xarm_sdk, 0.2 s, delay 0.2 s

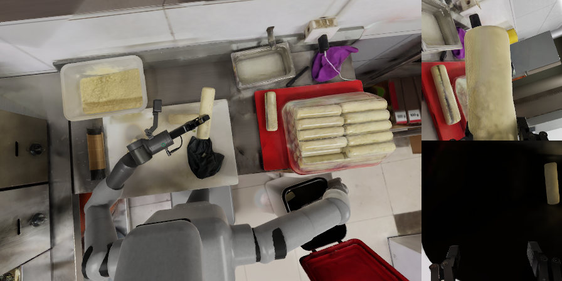R -113 -672 -206, -56 -1 -83, 80 26 -54, 71. L 393 -96 236, 39 -92 -8, -26 -19 95, 43. Camera 246 -100 952, 9 -1 -100, -11 -99 0
right.set_servo_cartesian([-112.9, -671.5, -206.4, -146.6, -7.8, 102.6])
right.set_gripper_position(838)
left.set_servo_cartesian([393.3, -96.0, 236.1, 94.7, -18.0, 21.8])
left.set_gripper_position(504)

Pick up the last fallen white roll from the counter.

right.set_servo_cartesian([-112.7, -671.4, -206.5, -146.7, -7.8, 102.7])
right.set_gripper_position(850)
left.set_servo_cartesian([326.3, -171.9, 218.2, 102.3, -15.5, 9.6])
left.set_gripper_position(452)
